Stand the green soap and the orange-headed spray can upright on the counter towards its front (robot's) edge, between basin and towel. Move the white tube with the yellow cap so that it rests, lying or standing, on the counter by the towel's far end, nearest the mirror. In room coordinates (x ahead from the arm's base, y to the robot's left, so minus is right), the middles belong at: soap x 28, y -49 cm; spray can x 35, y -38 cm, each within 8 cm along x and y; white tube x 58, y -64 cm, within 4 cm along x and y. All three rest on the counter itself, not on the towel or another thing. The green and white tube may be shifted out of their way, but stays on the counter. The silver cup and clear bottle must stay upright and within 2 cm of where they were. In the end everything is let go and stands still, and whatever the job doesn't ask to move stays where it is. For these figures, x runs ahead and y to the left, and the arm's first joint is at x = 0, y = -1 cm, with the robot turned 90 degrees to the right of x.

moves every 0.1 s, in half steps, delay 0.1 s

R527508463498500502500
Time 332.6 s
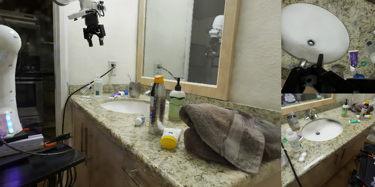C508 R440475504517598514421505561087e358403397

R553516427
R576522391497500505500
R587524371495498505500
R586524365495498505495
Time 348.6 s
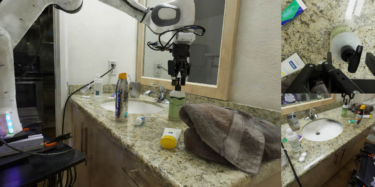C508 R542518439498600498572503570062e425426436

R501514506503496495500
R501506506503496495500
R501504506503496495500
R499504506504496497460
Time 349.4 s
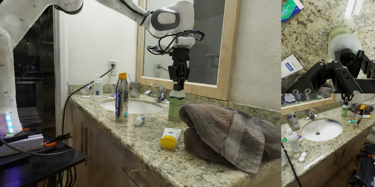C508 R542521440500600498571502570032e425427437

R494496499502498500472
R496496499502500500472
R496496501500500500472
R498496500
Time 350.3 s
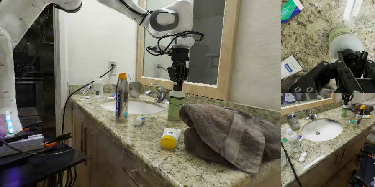C508 R542521440500600500571500571027e424426436

R496458486
R494468485
R492482485
R490494485495500505490
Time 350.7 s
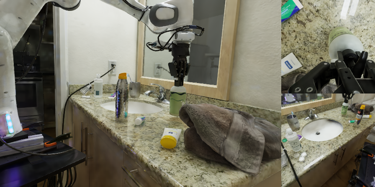C508 R542516440502600501571497571027e423424435

R490500487495500505490
R492500489497500505490
R497498492
R499498496
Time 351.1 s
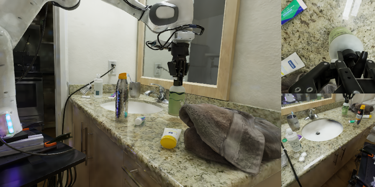C508 R541516439500600500571500571027e423424434

R504498499
R504498501
R505498503
R505498503
R504498501
R504498501
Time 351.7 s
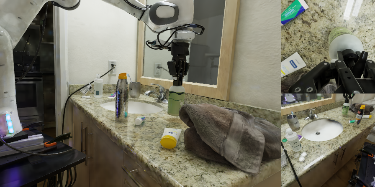C508 R541516438500600500571500571027e423424434

hold
hold
R502504500
R502504500
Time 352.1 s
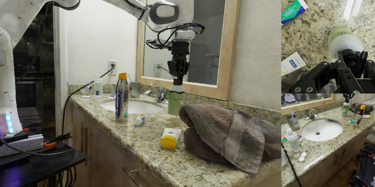C508 R541515438500600500571500571027e423424434

R502504500
R488488463498510500490
R475470427498520500490
R459464391500538500490
R440462374502550500490
R420464373506556499490
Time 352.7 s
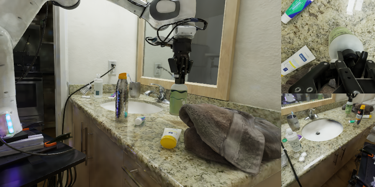C508 R540513427500600497578502563027e422422433

R404468379506560499490
R390474392508560499490
R380478403508560497490
R365484428507560495490
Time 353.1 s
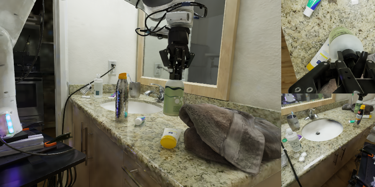C508 R530508405498600496593504537027e415415426

R355490450507560493490
R340496488509560491490
R333502518511558490490
R353530541513544490490
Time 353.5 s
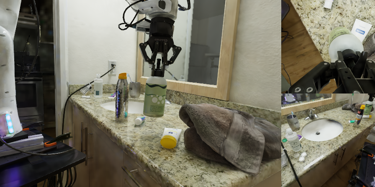C508 R511505391495600494600505506027e401407417

R377556554512532488490
R419570551512518488490
R452574544508508489490
R477560536506504489490
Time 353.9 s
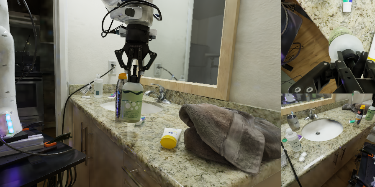C508 R494512393495600497599504489027e386402407

R492548530505502491490
R500534524505500491490
R505526521505502491490
R507518521505502491490
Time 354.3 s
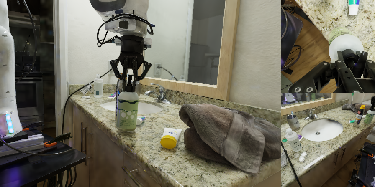C508 R492519395496600498599503489027e386402406

R505512521505502493490
R505508521505502493490
R506506523505502493490
R506506523507502493490
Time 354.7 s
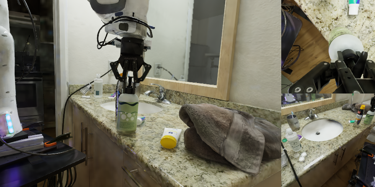C508 R492520394496600497599503489027e387402407

R506506523507502493490
R503504520505502493490
R500502514
R498500510
